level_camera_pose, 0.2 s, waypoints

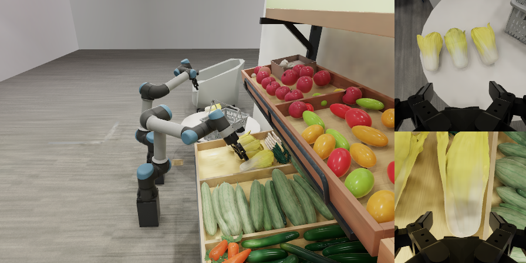R 254 742 1178, 55 77 -32, 10 -45 -89, 85. L 4 743 2508, 42 90 9, -3 12 -99, 85. Camera 1091, 0 44 90, 100 0 0
R563685545555577468510455411085 L501686877542590509497512401085

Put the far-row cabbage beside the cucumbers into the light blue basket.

R565688544555577467509455411085
